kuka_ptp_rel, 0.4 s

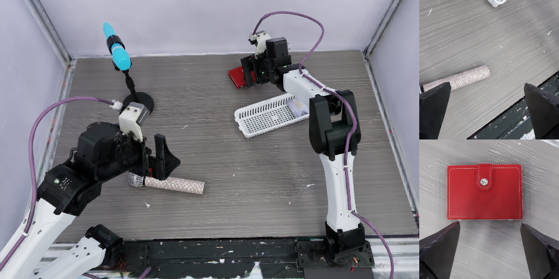R joints 14 136 106 -9 -9 -7, 595 -131 62, 71 34 -61, 43 -91 -1, 70. L joints -32 43 53 -41 8 -18, 190 144 255, 64 -58 -51, -46 -82 34, 90. Camera -166 14 960, 49 2 -87, -1 -100 -2

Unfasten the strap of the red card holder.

R: PTP_REL {A1 -0.05, A2 -0.10, A3 -0.15, A4 0.13, A5 -0.07, A6 -0.06}
